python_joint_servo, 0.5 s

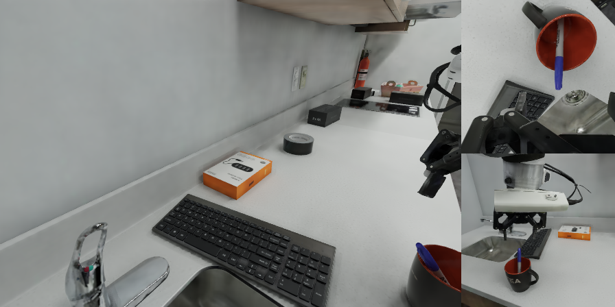R joints 4 -42 -22 -161 6 127 -53, 345 -40 172, 17 31 -94, -59 79 15, 83. Camera 456 341 375, 52 -74 -43, -82 -57 0
arm.servo_j([0.062, -0.738, -0.385, -2.815, 0.107, 2.225, -0.920])
arm.gripper.move(0.083)

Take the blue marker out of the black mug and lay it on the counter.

arm.servo_j([0.098, -0.637, -0.366, -2.862, 0.145, 2.383, -0.860])
arm.gripper.move(0.040)
